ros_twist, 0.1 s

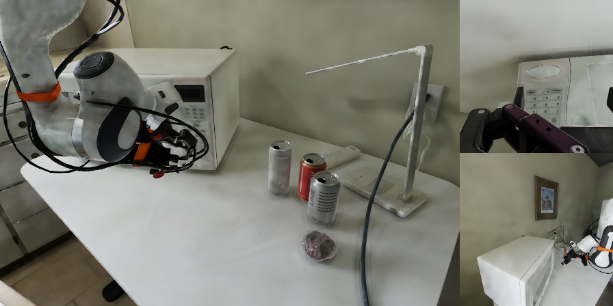R 521 47 138, 59 11 -80, -18 98 0, 88. Camera 8 -411 511, 75 43 -50, 47 -88 -4

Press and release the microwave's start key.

twist: {linear: {x: 0.000, y: 0.000, z: 0.000}, angular: {x: 0.00, y: 0.00, z: 0.00}}
gripper: {position: 0.088}
